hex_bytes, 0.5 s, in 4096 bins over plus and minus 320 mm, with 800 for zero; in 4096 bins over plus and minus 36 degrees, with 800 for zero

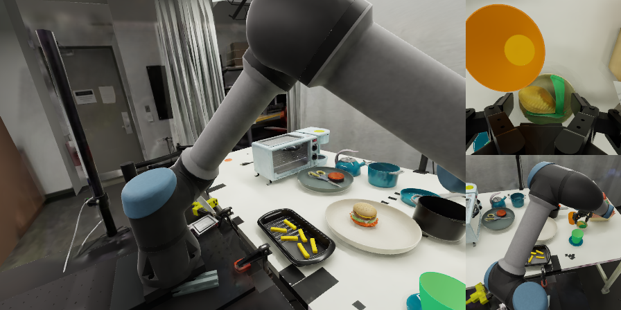R 487 419 242, -1 100 0, 50 0 -87, 73. Camera 478, -4 30 95, 99 14 0

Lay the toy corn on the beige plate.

8028047FA8008017F9A04
